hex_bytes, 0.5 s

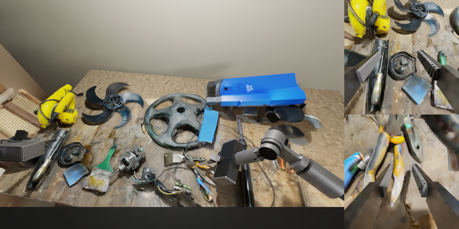R 157 698 311, -39 89 26, 41 -9 91, 31. L -495 537 346, 3 70 71, 100 0 -4, 60. Base. Camera 731, 0 75 66, 100 1 0

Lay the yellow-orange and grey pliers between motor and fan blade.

7D57F68658027FB7F0AA9800800800800800800590800800800
